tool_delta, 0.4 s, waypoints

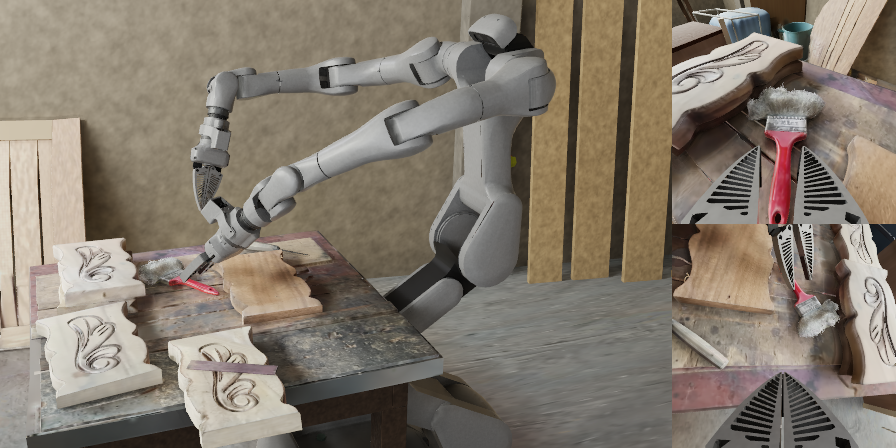R -360 697 2049, -16 89 -42, -89 -31 -32, 0. L -347 784 1798, -63 70 35, 53 5 85, 51. Camera 821, 0 34 94, 100 0 0

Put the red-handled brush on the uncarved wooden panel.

L485502515500500500501
